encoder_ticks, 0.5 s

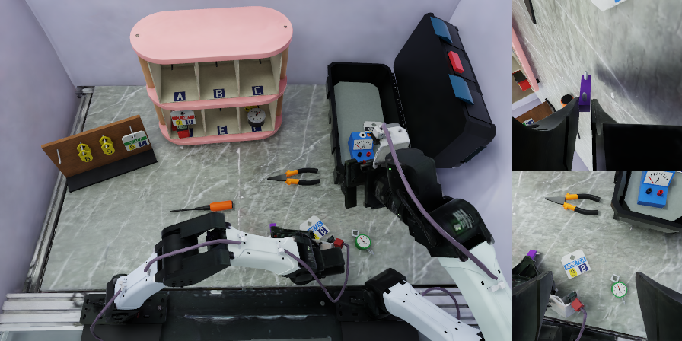R joints 27 43 64 -59 13 10, 201 -233 282, 80 17 -57, 20 -98 0, 79. L joints -83 127 86 -45 -50 9, 189 -68 36, 77 3 -64, -64 -1 -77, 9. Camera -185 13 961, 52 -3 -85, -2 -100 2
2358,2540,2781,1378,2199,2157,79,1109,3495,3031,1541,1482,2153,9

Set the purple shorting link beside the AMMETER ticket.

2358,2540,2781,1378,2199,2157,79,1109,3501,3014,1558,1469,2156,0
